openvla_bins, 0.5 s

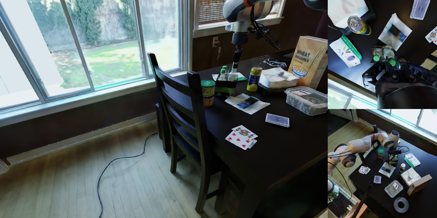R 389 -236 861, 6 84 53, -42 51 -75, 26. Camera 492, -7 -83 -55

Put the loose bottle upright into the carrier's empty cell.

129 137 133 128 128 128 0
